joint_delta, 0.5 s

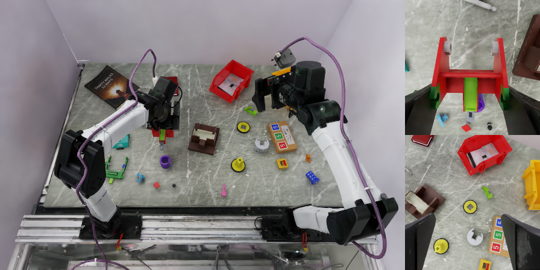R joints 14 71 77 -34 -9 -8, 353 -198 304, 81 35 -47, 42 -91 4, 91. L joints -29 95 76 -44 -13 -24, 340 147 121, 49 -2 -87, -3 -100 0, 78. Camera -200 28 953, 52 -3 -85, 0 -100 3

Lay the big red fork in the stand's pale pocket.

R439484441447478477500 L407588674406474461459
